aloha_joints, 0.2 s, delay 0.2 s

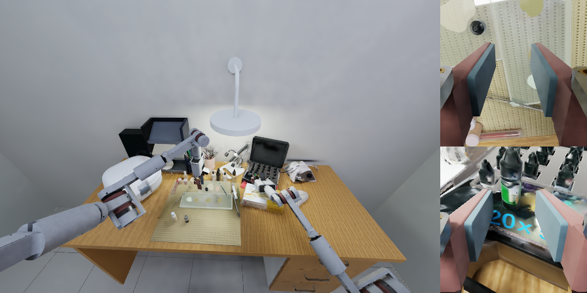R joints 123 -80 -115 -81 -3 50 28, 761 -224 54, 88 2 -47, 3 -100 1, 34. L joints -143 -97 144 -67 -38 103 49, 657 106 107, 0 0 -100, -98 22 0, 28. Torso joints 515. Base. Camera 110 0 734, 82 0 -57, -1 -100 -1
[-2.489, -1.685, 2.519, -1.161, -0.671, 1.806, 0.849, 0.36, 2.141, -1.392, -2.012, -1.419, -0.059, 0.875, 0.483, 0.43, 0.515, 0.000, 0.000, 0.000]

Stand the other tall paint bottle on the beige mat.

[-2.489, -1.685, 2.519, -1.161, -0.671, 1.806, 0.849, 0.37, 2.156, -1.399, -2.014, -1.392, -0.059, 0.865, 0.484, 0.42, 0.515, 0.000, 0.000, 0.000]
